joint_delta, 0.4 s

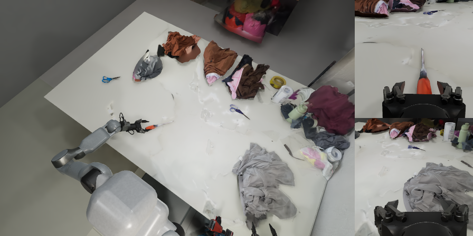R joints 55 -42 -67 94 37 -27 -79, 296 -572 267, 70 41 -59, 48 -88 -3, 89. L joints 82 -32 -35 -97 -37 13 31, 464 341 46, 69 -49 -53, -58 -81 0, 71. Camera 120 -162 1367, 36 25 -90, 57 -82 0

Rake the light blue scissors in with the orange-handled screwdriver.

L484492518506507500496501
